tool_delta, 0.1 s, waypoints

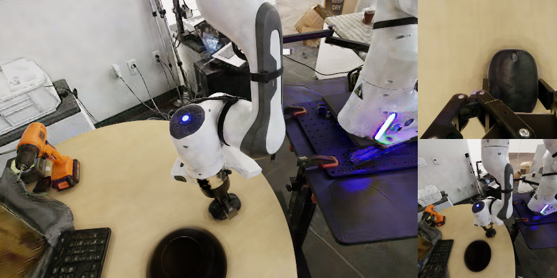R -30 600 335, 12 99 7, 47 0 -89, 62. Camera 616, -9 70 71, 99 12 0

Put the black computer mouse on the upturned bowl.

R507500450500500500460
